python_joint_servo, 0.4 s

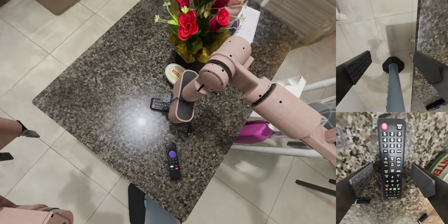R joints -15 98 15 -37 68 79 -30, 535 -68 31, 10 12 -99, 96 -28 7, 72. L joints -129 -107 86 -103 26 138 -28, 434 412 94, 2 1 -100, 65 -76 1, 82. Camera 378 28 625, 22 -13 -97, -11 -99 11
right.servo_j([-0.266, 1.713, 0.254, -0.652, 1.195, 1.377, -0.527])
right.gripper.move(0.072)
left.servo_j([-2.250, -1.874, 1.493, -1.790, 0.448, 2.407, -0.485])
left.gripper.move(0.082)

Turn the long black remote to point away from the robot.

right.servo_j([-0.279, 1.719, 0.252, -0.635, 1.188, 1.362, -0.536])
right.gripper.move(0.034)
left.servo_j([-2.244, -1.880, 1.497, -1.799, 0.453, 2.410, -0.486])
